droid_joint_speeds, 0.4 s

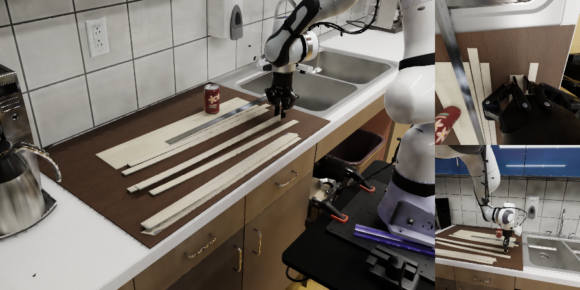R joints -32 29 7 -116 -6 143 -108, 539 -243 222, -2 1 -100, -100 7 2, 24. Camera -171 959 881, 56 -67 -50, -77 -64 0

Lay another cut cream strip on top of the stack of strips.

[0.01, -0.24, 0.04, -0.41, 0.00, 0.17, 0.03, 1.00]
